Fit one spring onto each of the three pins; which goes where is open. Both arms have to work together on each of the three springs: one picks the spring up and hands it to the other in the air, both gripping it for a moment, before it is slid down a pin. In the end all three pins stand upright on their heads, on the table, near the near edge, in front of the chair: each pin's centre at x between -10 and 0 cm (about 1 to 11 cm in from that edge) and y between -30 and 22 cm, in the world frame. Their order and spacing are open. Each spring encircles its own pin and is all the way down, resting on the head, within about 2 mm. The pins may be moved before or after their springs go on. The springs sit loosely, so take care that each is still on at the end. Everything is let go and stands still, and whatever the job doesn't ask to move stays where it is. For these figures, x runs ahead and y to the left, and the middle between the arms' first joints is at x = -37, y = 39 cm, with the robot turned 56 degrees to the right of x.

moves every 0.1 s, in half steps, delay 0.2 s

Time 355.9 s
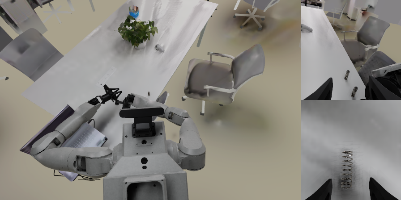C561 R432833413457590501501499600046e550772359 L436768424579510560560476424046e344738297

R499516492
R496514494
R496512496
R498508496
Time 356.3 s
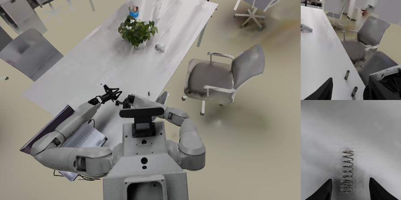C561 R433836413457590501501500600046e549772359 L436768424579510560560476424046e344738297

R499506492
R498506494
R498506494
R498504494
R498504494
R498502496
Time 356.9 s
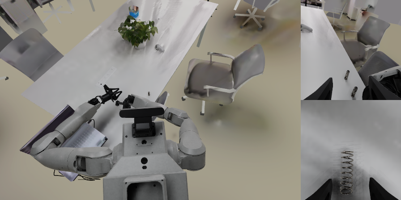C561 R432837413457590501501500600046e549773358 L436768424579510560560476424046e344738297

hold
hold
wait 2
R500500500500500500463
R500500500500500500463
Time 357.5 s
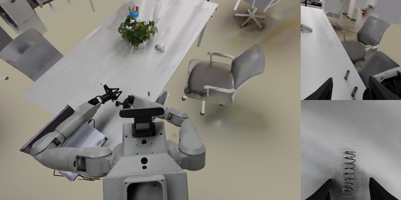C561 R432837412457590501501500600046e549773358 L436768424579510560560476424046e344738297

R500500500500500500477
R500500500500500500495
R500500500500500500495
R500500500500500500495
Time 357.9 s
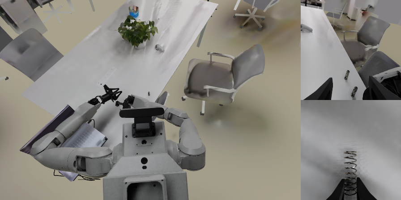C561 R432837412457590501501500600015e549773358 L436768424579510560560476424046e344738297

R502474502500500506504
R502448504499500510500
R513432517500498522500
R530434530500496530500
R534460531499498520500
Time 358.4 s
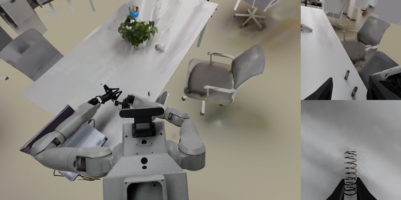C561 R430831411452588500500499600015e551773358 L436768424579510560560476424046e344738297

R542474529499500518500
R534462527498496526500
R524464522498498522500
R532468528499498520500
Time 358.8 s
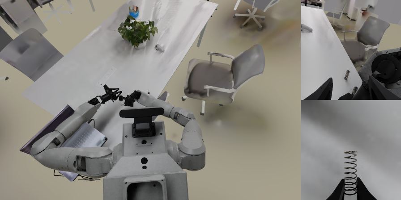C561 R436821418438578499498499600015e560772358 L436768424579510560560476424046e344738297

R537458537498496526500
R532468528499498520500
R538470535499500520500 L510500527
R538464533498496528500 L520502552
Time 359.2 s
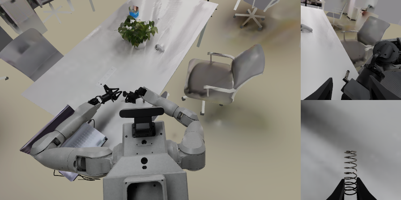C561 R440812423425566497495499600015e565772357 L436768424579510560560476424046e344739297

R532474526497498520500 L521496548
R536474533499500518500 L523518536496508496500
R536464535498498526500 L522544532488514493500
R530468530498498522500 L506550533488508497500
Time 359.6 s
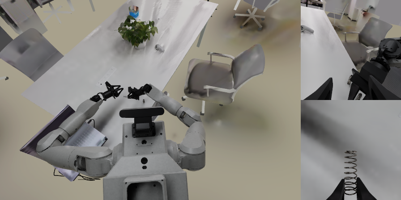C561 R445805429416554495493498600015e569772356 L439768431580510559559475423046e348743303

R530476528499500516500 L517540519490508495500
R524476522499498516500 L519534507492510493500
R522474522499498516500 L509536511492506495500
R521478520499498514500 L510532507492506497500
